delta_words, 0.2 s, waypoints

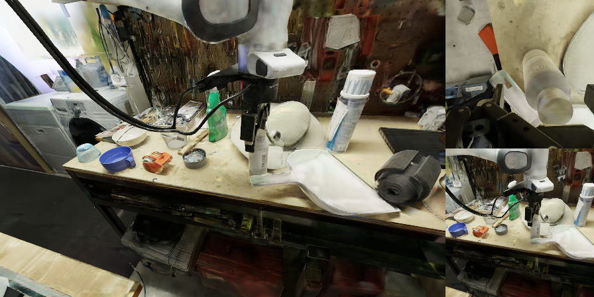R 66 235 363, -3 100 0, 44 1 90, 88. Camera 378, -4 56 83, 100 8 0

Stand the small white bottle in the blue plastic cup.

R right 7 down 15 away 1 tipnear 1 ccw 1 tipright 2 close 40
